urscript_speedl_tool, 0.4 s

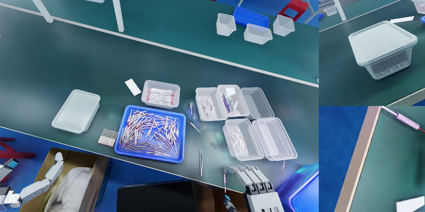R 360 608 -92, -7 99 15, -47 10 -88, 75, tips -101 -53 143, -122 -145 145, -94 -161 142, -67 -177 139. L -413 525 8, -7 35 93, 100 -1 7, 107, tips -104 45 145, -136 173 142, -106 187 141, -75 199 139. Camera 631, 9 90 42, 100 -10 0

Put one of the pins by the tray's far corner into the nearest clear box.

speedl(in_tool([0.002, -0.003, 0.008, 0.00, 0.00, 0.00]), a=5) # right
rq_move(113) # right
set_thumb([0.000, 0.000, 0.000]) # right
set_index([0.000, 0.000, 0.000]) # right
set_middle([0.000, 0.000, 0.000]) # right
set_ring([0.000, 0.000, 0.000]) # right
speedl(in_tool([0.000, 0.000, 0.000, 0.00, 0.00, 0.00]), a=5) # left
rq_move(64) # left
set_thumb([0.000, 0.000, 0.000]) # left
set_index([0.000, 0.000, 0.000]) # left
set_middle([0.000, 0.000, 0.000]) # left
set_ring([0.000, 0.000, 0.000]) # left
